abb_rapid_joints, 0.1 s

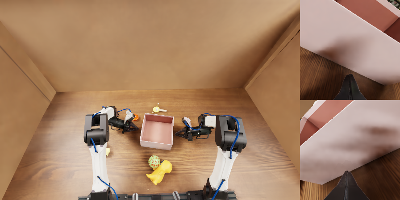R joints -9 124 67 -46 -66 -67, 339 -148 40, 5 92 -38, 77 -28 -57, 0. L joints 2 141 96 -70 64 89, 387 114 40, -14 -91 -39, -90 -5 43, 0. Camera -41 42 873, 62 -2 -78, -4 -100 0
T_ROB_R: MoveAbsJ [-9.3,124.4,67.0,-45.7,-66.2,-66.5], vmax, fine, tool0;
T_ROB_R: g_MoveTo 0.0;
T_ROB_L: MoveAbsJ [2.5,140.8,96.4,-69.7,64.2,88.6], vmax, fine, tool0;
T_ROB_L: g_MoveTo 0.0;

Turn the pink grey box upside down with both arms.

T_ROB_R: MoveAbsJ [-9.3,123.9,67.0,-45.6,-65.8,-66.6], vmax, fine, tool0;
T_ROB_L: MoveAbsJ [2.0,141.3,96.0,-69.2,65.8,87.8], vmax, fine, tool0;
